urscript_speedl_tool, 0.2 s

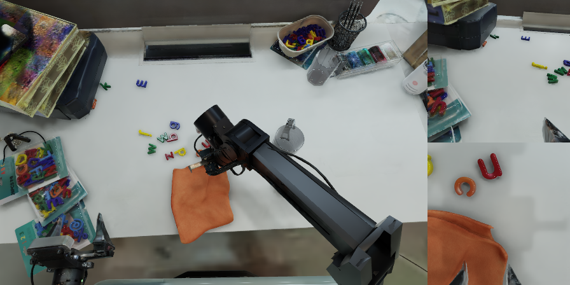R 16 672 221, -13 97 20, 92 4 39, 30. L -300 638 64, -9 20 98, 99 -3 10, 88. Camera 755, 0 93 37, 100 0 0

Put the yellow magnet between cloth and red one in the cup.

speedl(in_tool([0.067, -0.087, 0.063, 0.05, 0.17, -0.24]), a=5) # right
rq_move(169) # right
speedl(in_tool([0.000, 0.000, 0.000, 0.00, 0.00, 0.00]), a=5) # left
rq_move(0) # left
